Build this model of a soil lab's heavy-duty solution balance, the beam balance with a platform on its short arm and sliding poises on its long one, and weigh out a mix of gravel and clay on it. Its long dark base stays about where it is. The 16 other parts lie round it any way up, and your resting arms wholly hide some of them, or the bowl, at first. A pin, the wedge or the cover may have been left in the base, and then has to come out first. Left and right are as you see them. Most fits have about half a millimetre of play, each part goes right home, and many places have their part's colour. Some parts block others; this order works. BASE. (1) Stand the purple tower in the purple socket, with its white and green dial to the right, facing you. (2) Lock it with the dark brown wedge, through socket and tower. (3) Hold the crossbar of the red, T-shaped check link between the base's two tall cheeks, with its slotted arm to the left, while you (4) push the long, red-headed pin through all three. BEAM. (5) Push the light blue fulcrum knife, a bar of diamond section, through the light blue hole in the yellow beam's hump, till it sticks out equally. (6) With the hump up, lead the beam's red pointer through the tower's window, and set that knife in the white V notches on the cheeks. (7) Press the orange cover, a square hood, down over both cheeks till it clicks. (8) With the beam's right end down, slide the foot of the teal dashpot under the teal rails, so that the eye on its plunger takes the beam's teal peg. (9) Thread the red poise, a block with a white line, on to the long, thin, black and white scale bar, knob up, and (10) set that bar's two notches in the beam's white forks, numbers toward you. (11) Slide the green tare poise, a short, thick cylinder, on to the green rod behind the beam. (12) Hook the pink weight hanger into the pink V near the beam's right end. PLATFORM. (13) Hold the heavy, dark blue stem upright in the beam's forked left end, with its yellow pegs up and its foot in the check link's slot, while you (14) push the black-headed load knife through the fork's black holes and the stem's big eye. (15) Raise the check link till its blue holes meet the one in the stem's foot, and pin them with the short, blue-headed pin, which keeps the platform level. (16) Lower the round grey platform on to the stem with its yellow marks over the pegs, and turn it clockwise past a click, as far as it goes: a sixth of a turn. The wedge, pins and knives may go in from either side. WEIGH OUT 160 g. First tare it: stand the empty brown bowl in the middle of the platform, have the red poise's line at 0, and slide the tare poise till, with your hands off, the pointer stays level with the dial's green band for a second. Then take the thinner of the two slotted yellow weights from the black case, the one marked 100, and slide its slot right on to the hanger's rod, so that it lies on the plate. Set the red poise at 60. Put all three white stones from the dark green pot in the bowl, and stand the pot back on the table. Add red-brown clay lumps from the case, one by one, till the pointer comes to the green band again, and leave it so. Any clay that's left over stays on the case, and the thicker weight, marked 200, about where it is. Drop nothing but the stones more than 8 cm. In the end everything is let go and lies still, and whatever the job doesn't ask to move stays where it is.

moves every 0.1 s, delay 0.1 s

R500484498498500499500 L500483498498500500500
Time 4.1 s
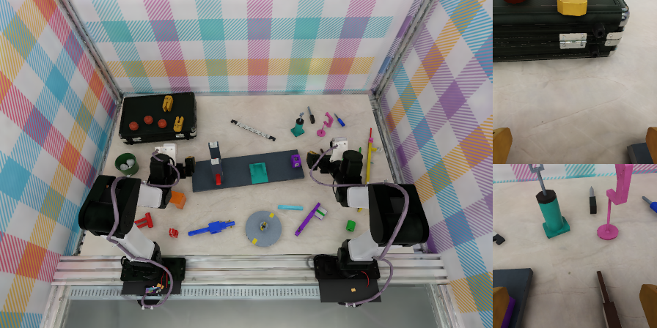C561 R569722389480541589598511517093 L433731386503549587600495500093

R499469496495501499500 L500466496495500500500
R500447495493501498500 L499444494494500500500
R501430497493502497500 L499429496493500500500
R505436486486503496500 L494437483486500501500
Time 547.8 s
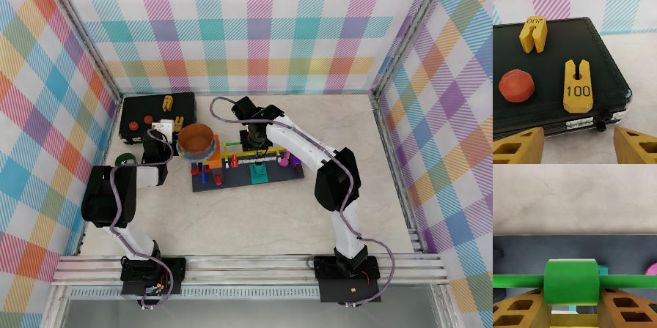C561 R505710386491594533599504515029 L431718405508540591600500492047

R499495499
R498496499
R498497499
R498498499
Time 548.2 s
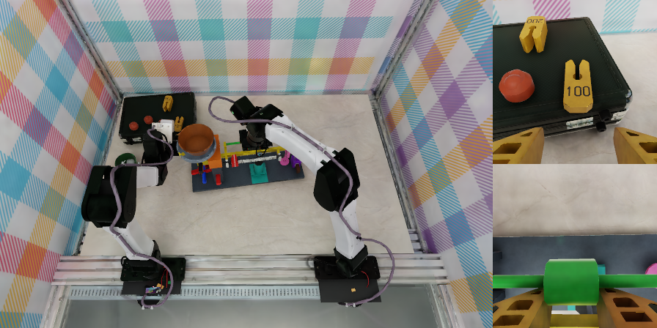C561 R505709386493594534599502514029 L431718405508540591600500492047

R498499499
R498499499
R498499499
R498499499
R498499499
R498499499
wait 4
R499499499500500501514
R499499500500500501514
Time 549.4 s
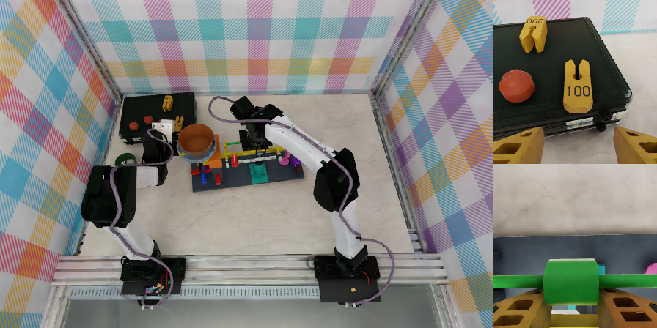C561 R505709385493594534599502514032 L431718405508540591600500492047

R501494499500499500508
R505489500
R508479496
R510472491
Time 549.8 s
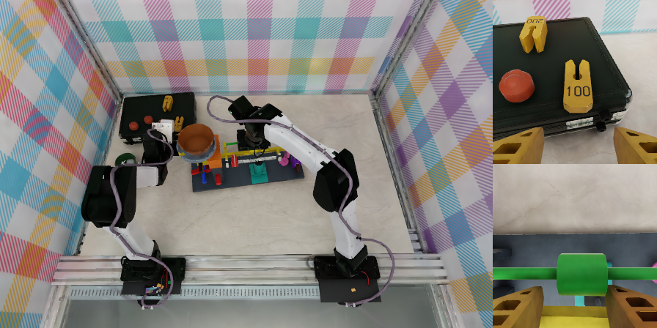C561 R503707385490594534599505515043 L431718405508540591600500492047

R510478491
R510485492
R511493493
R511494495
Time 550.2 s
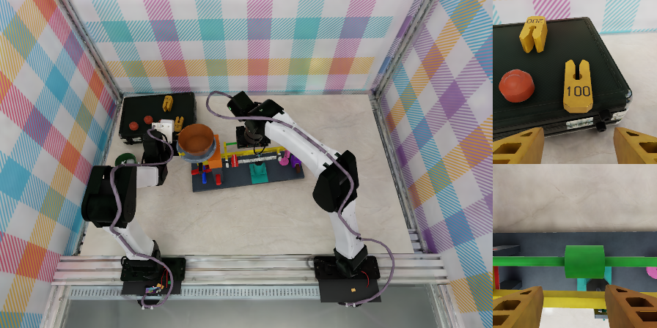C561 R502703383490594533599505515043 L431718405508540591600500492047

R510493497
R509493498
R508493499
R507494500
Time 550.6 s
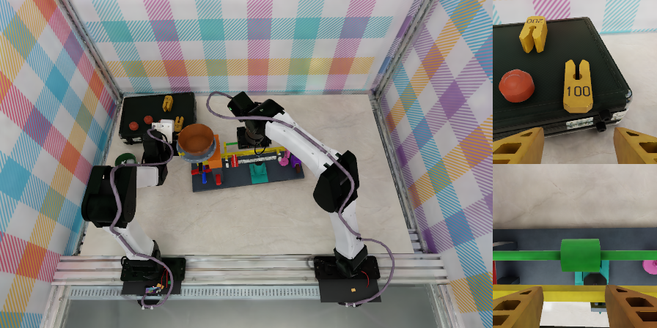C561 R503702383491594533599505515043 L431718405508540591600500492047

R506498501
R505501501
R504503502
R503503501
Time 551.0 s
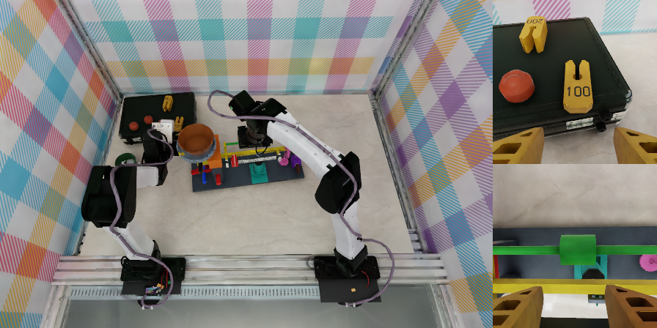C561 R504700382490594533599505515043 L431718405508540591600500492047

R502503501
R502503501
R502503500
R502503500
R501502500
hold
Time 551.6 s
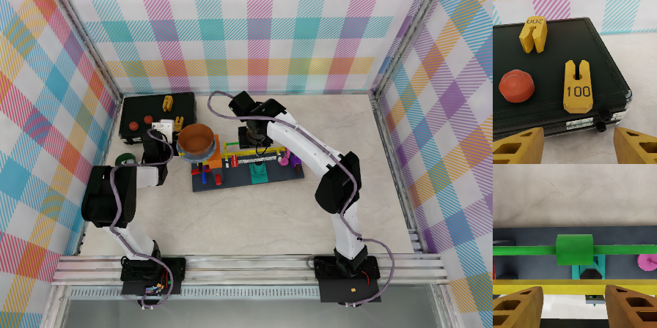C561 R504701382492594533599504515043 L431718405508540591600500492047

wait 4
R500504504501501499500
R500508507501501497500
R500512508501501497500
R499515508
R498518509
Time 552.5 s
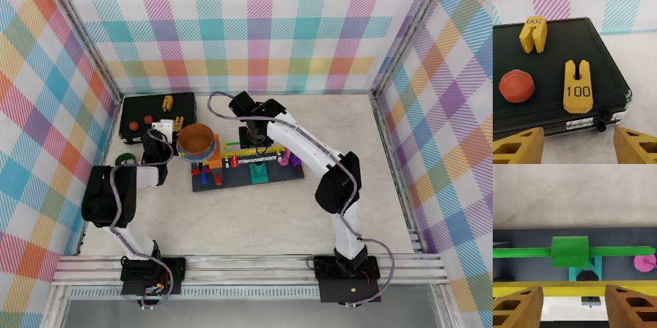C561 R505701383493594534599502515043 L431718405508540591600500492047

R497518508
R497520509
R496521511
R495523512
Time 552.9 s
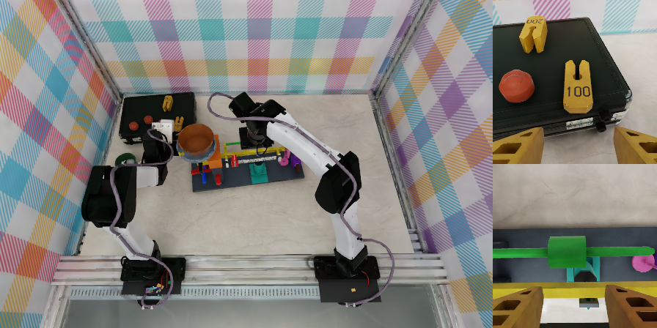C561 R506702383494594534599501515043 L431718405508540591600500492047

R495521512
R495520511
R495519509
R495519509
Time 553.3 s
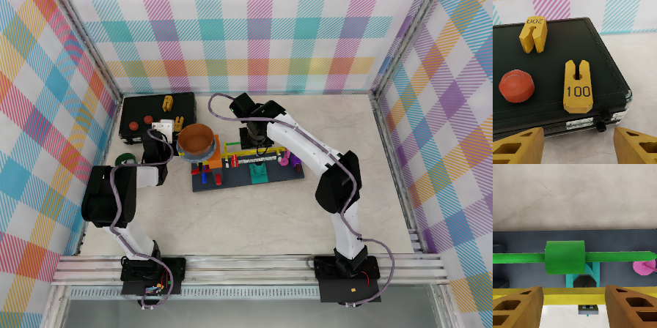C561 R506703383494594535599501515043 L431718405508540591600500492047

R495519508
R496517507
R498511504
R499503502
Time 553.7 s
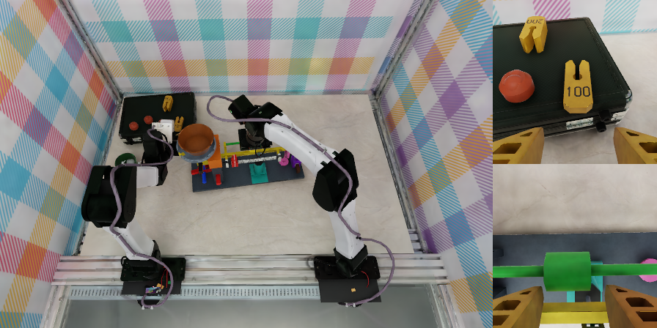C561 R505708385495594534599500514043 L431718405508540591600500492047

R499498501
R499498500
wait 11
R500498500500500500495
R500498500500500500495
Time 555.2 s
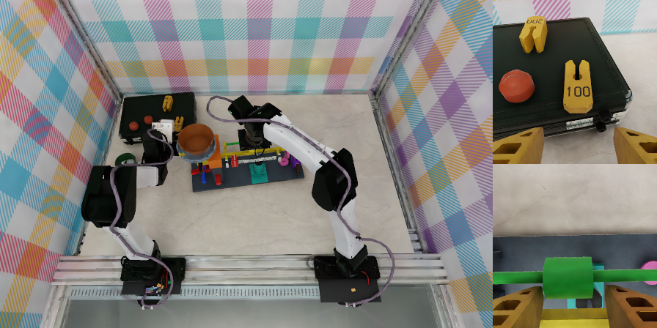C561 R504708385495594534599500514042 L431718405508540591600500492047

R498498500500500500495
R497498499500500500495
R498500499500500500495
R500503498499501499495
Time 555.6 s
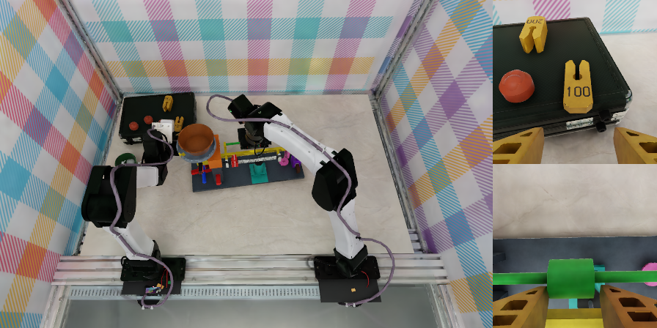C561 R504707386494593535599501514034 L431718405508540591600500492047

R501503498499501499495
R501503498499500499495
R501503498499500499495
R501503498498500499495
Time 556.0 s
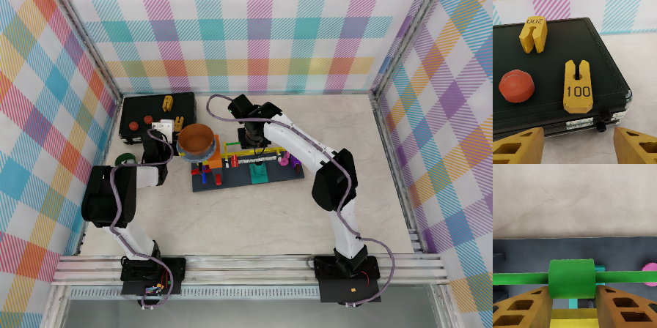C561 R504707386494593535599501514029 L431718405508540591600500492047

R501503498499500499495
R501503498499500499509
R500502499
R501502498
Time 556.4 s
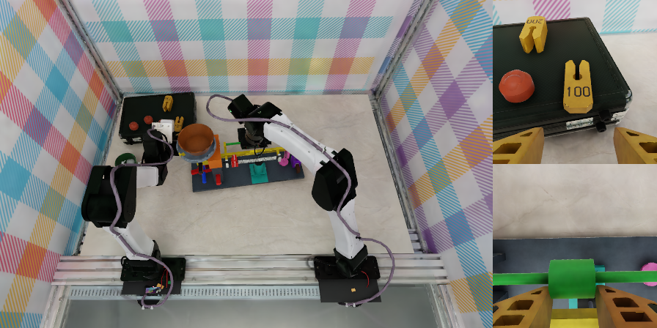C561 R504707386494593535599501514029 L431718405508540591600500492047

R500502499
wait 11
R499500499
R498500499
R498500499
R498501499
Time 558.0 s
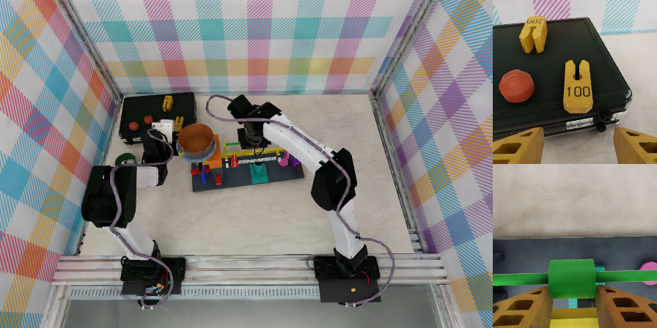C561 R504708386495594535599500514029 L431718405508540591600500492048

R498501499
R498501499
R498501499
R498501499
R498501499
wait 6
R498501499
R498501499
R498500499
R498500499
R498499499
R498499500
R498499500
R498499500
R498499499
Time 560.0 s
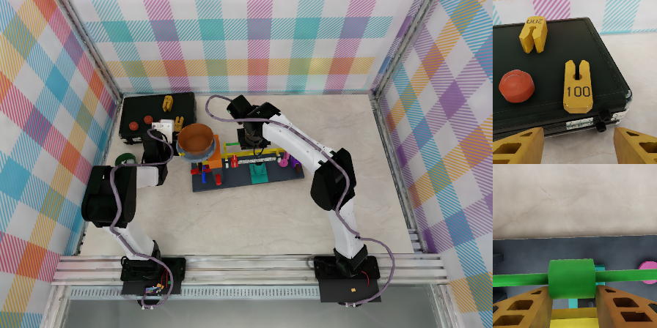C561 R504708386495594535599500513029 L431718405508540591600500492048

R498499499
R498499499
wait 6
R498500499
hold
hold
hold
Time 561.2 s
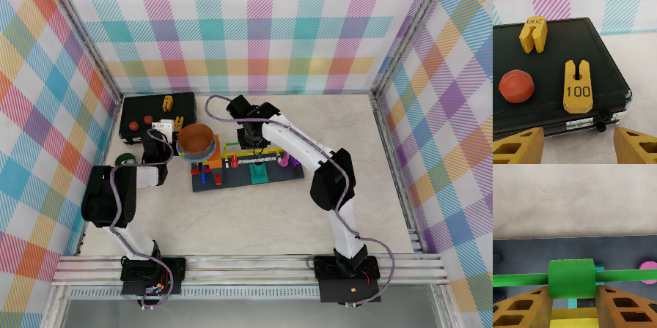C561 R504708386496594535599499513029 L431718405508540591600500492048

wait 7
R499500500499500500514
R499500500499500500514
R503494500500501500508
R513487504501503499500
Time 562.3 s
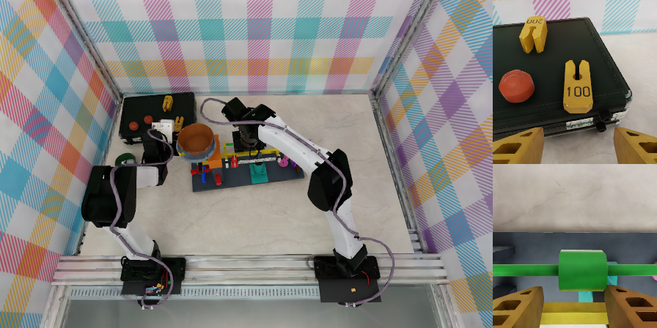C561 R499709383493594533599501517043 L431718405508540591600500492048

R516475501502504499500
R517465499502504499500
R518470500502505498500
R517478501502505498500
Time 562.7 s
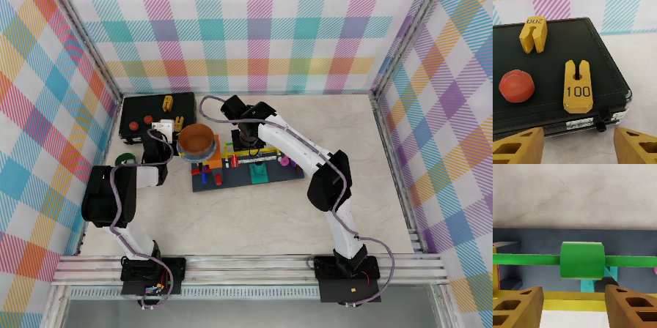C561 R499704383492594533598502518043 L431718405508540591600500492048

R517489501501504497500
R517493502501504497500
R515492504502504498500
R515491505503504499500
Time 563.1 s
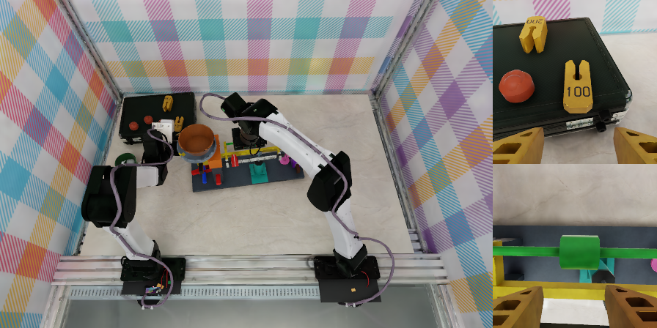C561 R500702381493594532598502517043 L431718405508540591600500492048

R514491506503504499500
R512491505503503499500
R511492504503503499500
R510492503502502499500
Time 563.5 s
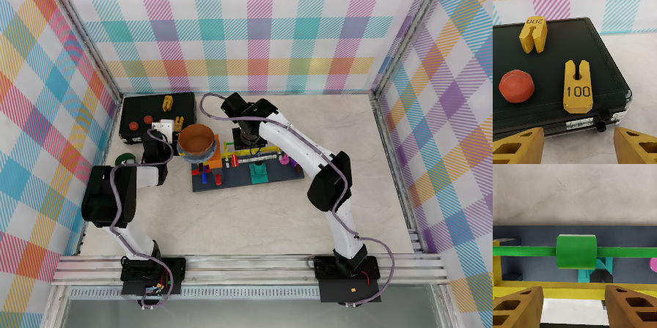C561 R501701382494594533599501516043 L431718405508540591600500492048

R507495502
R503500500
R500503500
R499503499
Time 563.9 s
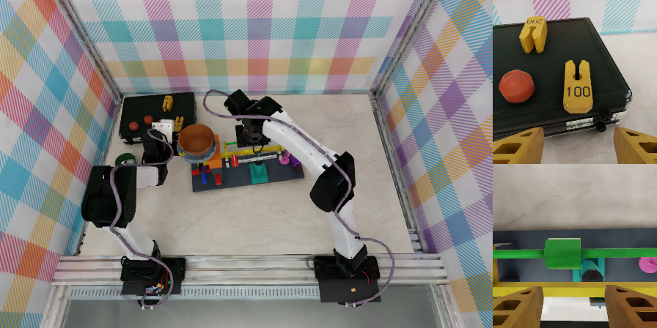C561 R503699383495594535599500514043 L431718405508540591600500492048

R499503499
R499503499
R499503500
R499503500
R499503500
R499502500
R499502500
R499502500
R499502500
R499502500
R499502500
R499502500
R499502500
R499502500
R499502500
R499502500
R499502500
hold
R499502500
hold
R497505499
R494508499
R494513501
R495516503
R495517505
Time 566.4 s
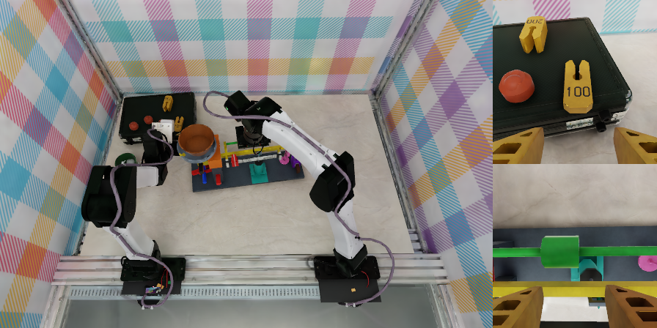C561 R504701382496594533599499514043 L431718405508540591600500492048

R493516508
R494513510503501502500
R495512511503501502500
R497508510503501502500
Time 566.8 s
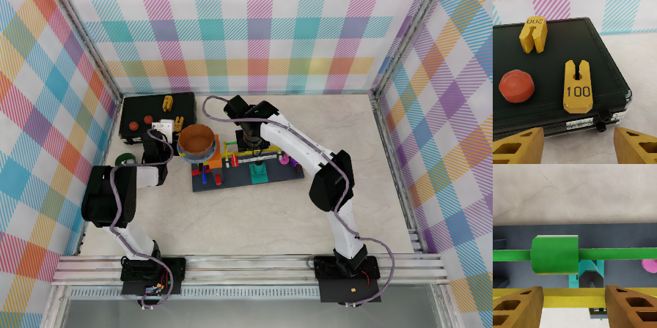C561 R503706382498595532599498514043 L431718405508540591600500492048

R499504509503500503500
R501502509503500502500
R503499508503500502500
R503495508503500503500
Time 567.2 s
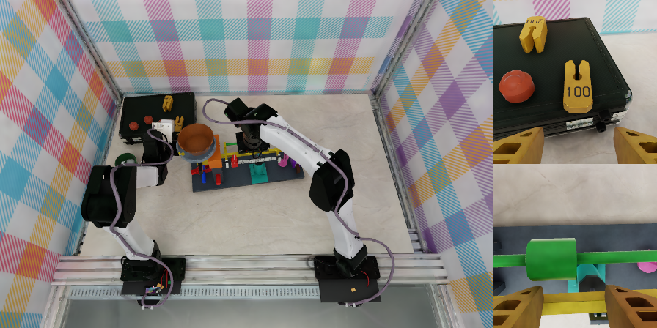C561 R504709382498595531599497514043 L431718405508540591600500492048

R503494507503500503500
R502492506503499503500
R502491505503499503500
R501491504504499503500
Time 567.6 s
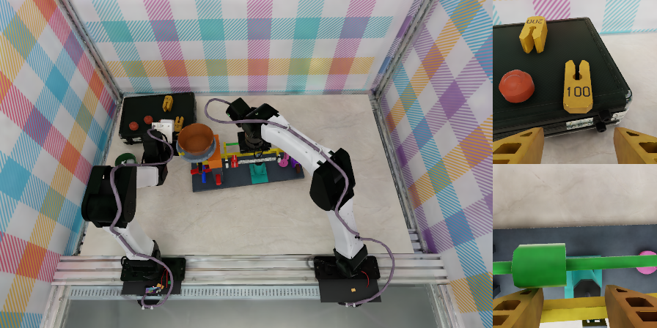C561 R505710383499595531599497513043 L431718405508540591600500492048

R501491504503499503500
R501491504503499503500
R501491504503499503500
R501491504503499503500
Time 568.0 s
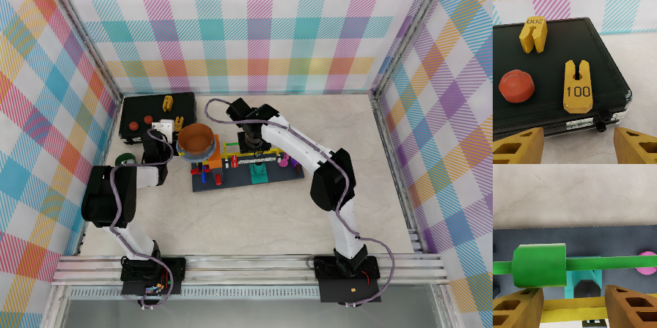C561 R505710383498595532599498514043 L431718405508540591600500492048

R501491504503499503500
R501491504503500502500
R500491504503500502500
R498491503503500502500
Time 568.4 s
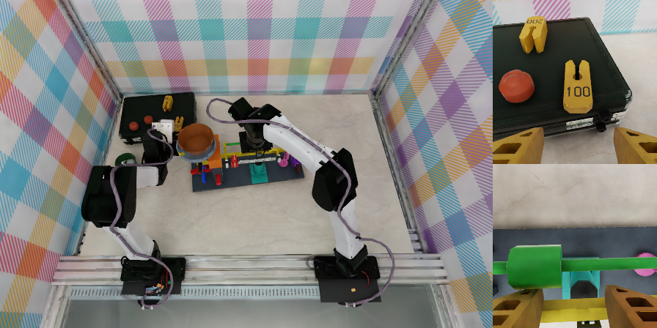C561 R506709384497595532599498514043 L431718405508540591600500492048

R497493502502500502500
R497495502
R497497502
R497497502
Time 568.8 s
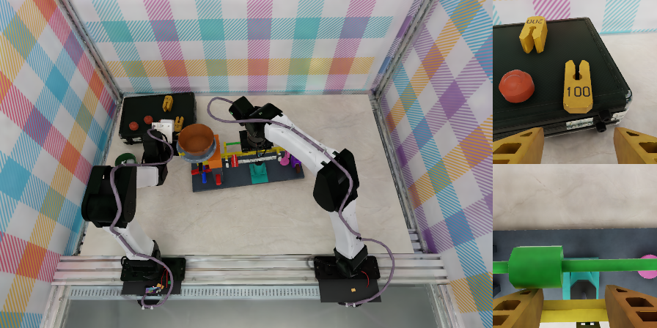C561 R506708384496594533599499515043 L431718405508540591600500492048

R497498502
R497498502
R498498502
R498497502
R498498502
R498498502
R498498502
R498498502
R498498502
R499495499
R500492496
R500487494
R501483492
R497483492500500500515
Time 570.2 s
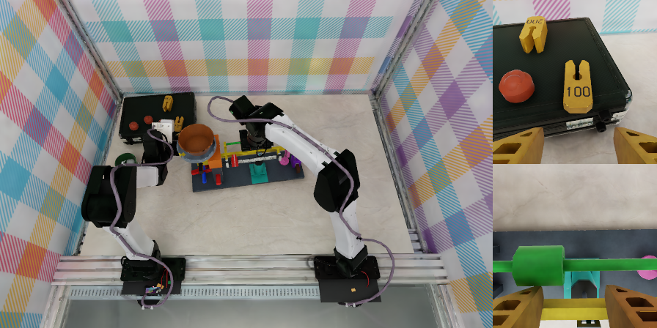C561 R506706384495594534599500515043 L431718405508540591600500492048

R496487490499501498515
R495495487496501496507
R495506483493500494500
R501522484491500491500
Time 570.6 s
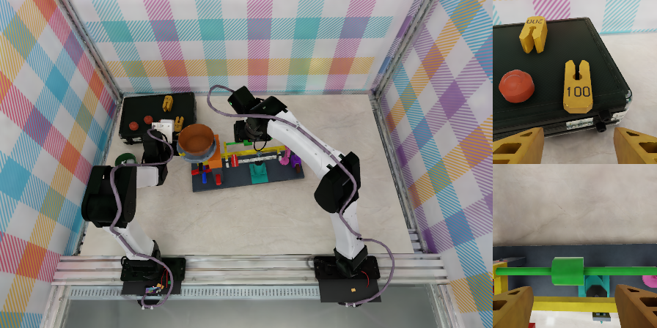C561 R501695387488590542599507514057 L431718405508540591600500492048

R506536487490501489500
R509541488489501488500
R509542489489501488500
R509543490490501489500
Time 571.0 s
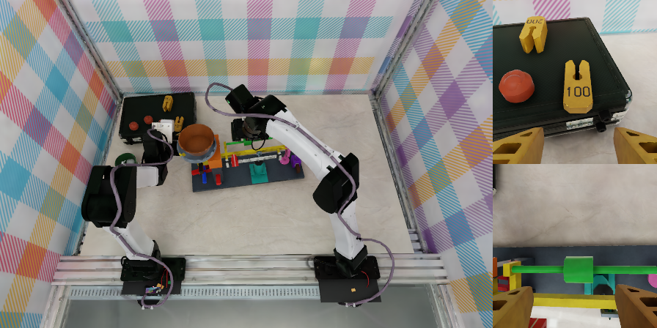C561 R500694386487590542599508515057 L431718405508540591600500492048

R509544490490500489500
R509545491490500489500
R508542493491500490500
R506541495492500491500
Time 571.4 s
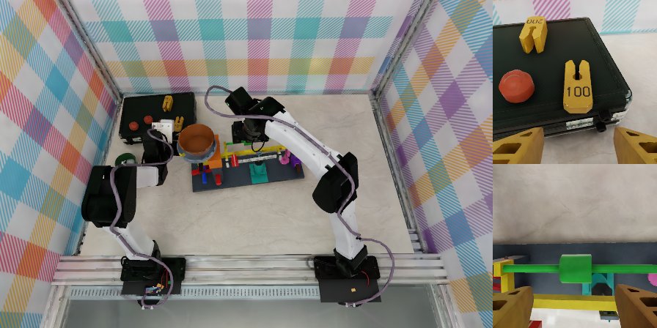C561 R500697386488591541599507514057 L431718405508540591600500492048

R506541494492500491500
R506539492491500490500
R507538491491500490500
R507536491491500490500
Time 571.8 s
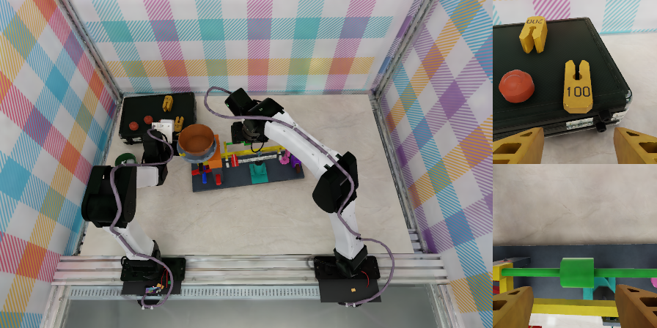C561 R500698387488591541599507514057 L431718405508540591600500492048

R508534491492500491500
R507534491492500491500
R508531492492500491500
R507521494494500493500
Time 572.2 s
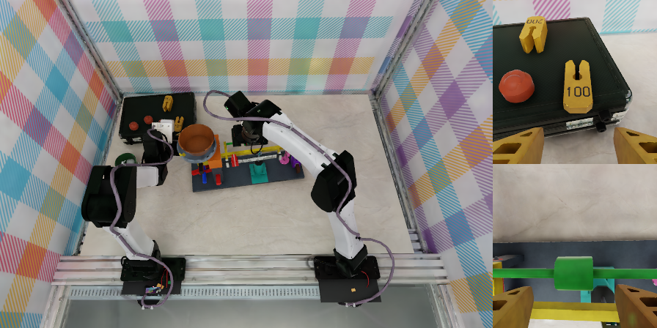C561 R500703386491592538599504514057 L431718405508540591600500492048

R507510495497500495500
R506501495498500497500
R505499496
R503497497
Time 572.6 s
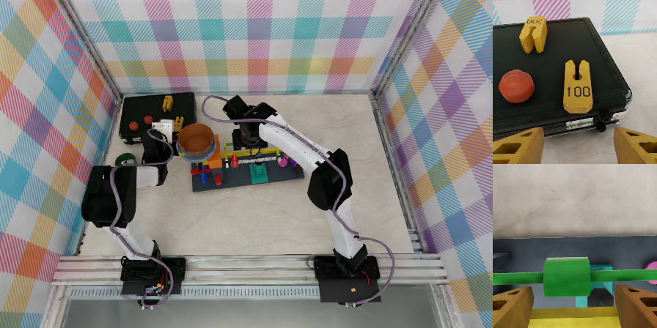C561 R501708385495594534599500514057 L431718405508540591600500492048

R502497499
R500496500
R500496500
R499496500
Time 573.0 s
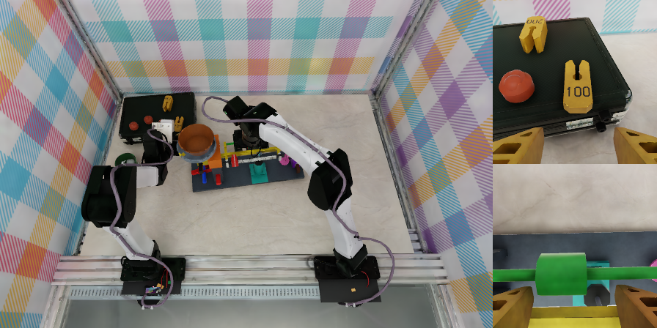C561 R502708385496594533599499514057 L431718405508540591600500492048

R499496501
R499496501
R499496501
R499496501
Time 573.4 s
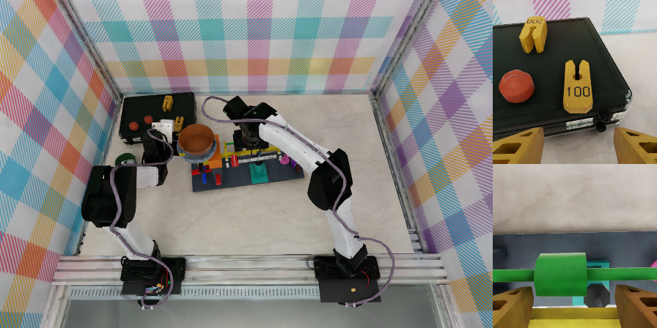C561 R502708385496594533599499514057 L431718405508540591600500492048

R499496501
R499496501
R499496501
R501496501
R503497501
R504497501
R506497500
R507497500
R508497500
R507497501
R507498500
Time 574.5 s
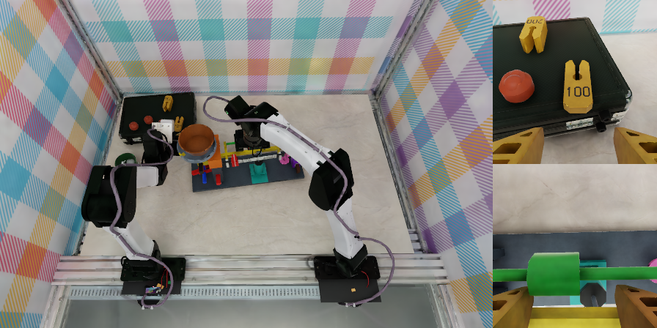C561 R503708385497594533599499514057 L431718405508540591600500492048

R506498500
R505498500
R505498501
R505498502
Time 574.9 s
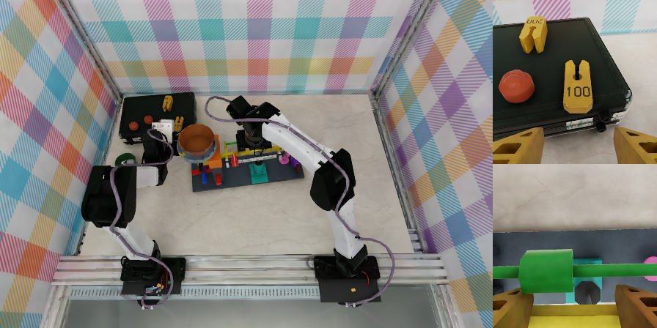C561 R505708384497595533599498514057 L431718405508540591600500492048

R505498503
R504497503502500503500
R502497503502499503500
R500496503502499503500
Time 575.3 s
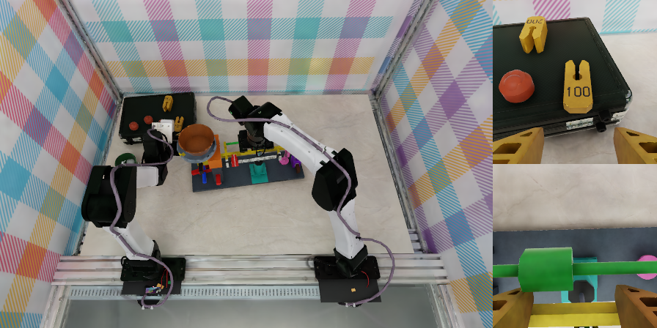C561 R507708384498595532599497513057 L431718405508540591600500492048

R499496503502499503500
R499497503502499503500
R499497503502499503500
R499497502
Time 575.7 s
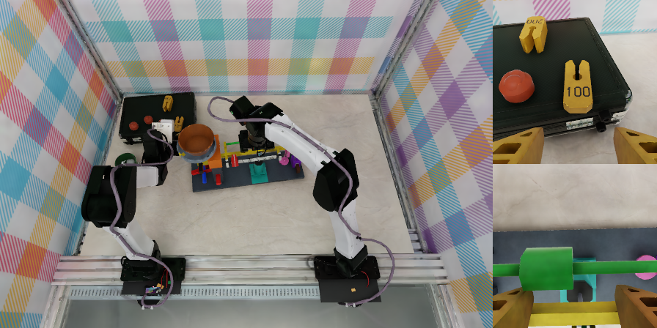C561 R507708384498594533599498514057 L431718405508540591600500492048

R498498502
R498500500
R498501499
R498502498
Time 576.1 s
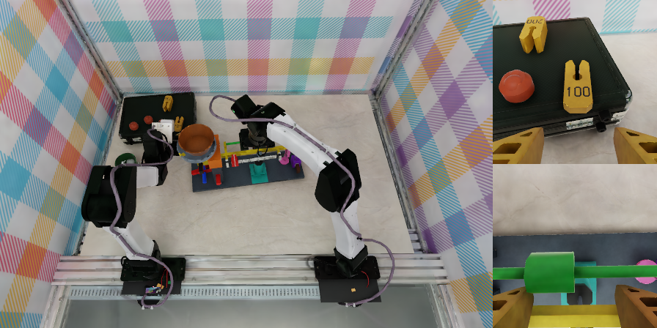C561 R507707385496594535599499514057 L431718405508540591600500492048

R499501499
hold
hold
hold
